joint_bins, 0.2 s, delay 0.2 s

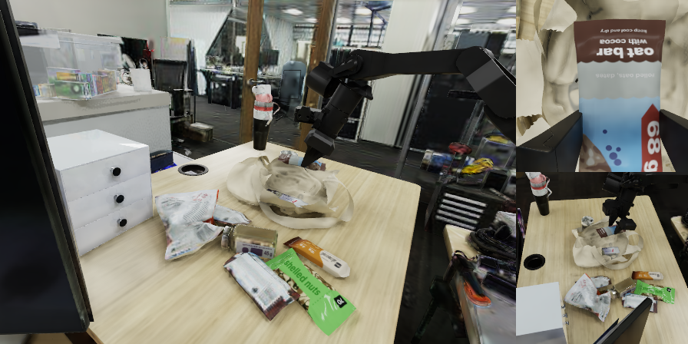R joints -24 134 127 -66 -12 -32, 494 -178 124, 36 7 -93, 17 -98 -1, 46. Camera 348 433 343, 38 -84 -39, -89 -45 10

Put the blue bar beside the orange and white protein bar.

128 128 126 130 128 129 120
